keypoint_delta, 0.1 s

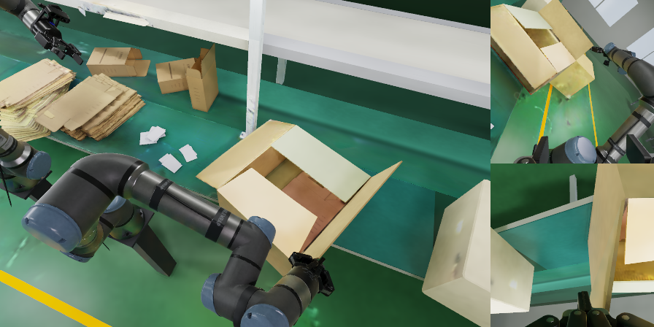R 199 773 207, 56 62 55, -70 0 72, 0. L -610 617 862, 69 32 -65, -24 -74 -63, 75. Camera 1115, 0 83 56, 100 0 0

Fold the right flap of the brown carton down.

R485491518499503498499503498 L500500500499497497501503503
